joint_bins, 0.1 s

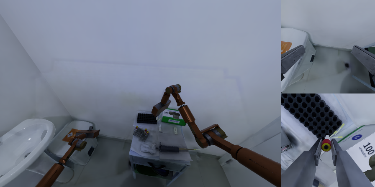R joints 156 -90 -95 -72 20 113 -11, 660 -149 101, 11 12 -99, 63 -77 -2, 15. L joints 71 99 -94 -83 10 44 -15, 638 447 -110, 70 -2 -72, -2 -100 1, 84. Base. Camera 161 -2 714, 79 0 -61, 0 -100 0

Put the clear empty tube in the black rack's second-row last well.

127 128 128 128 128 127 128 35 128 128 128 128 128 128 128 255 128 128 128
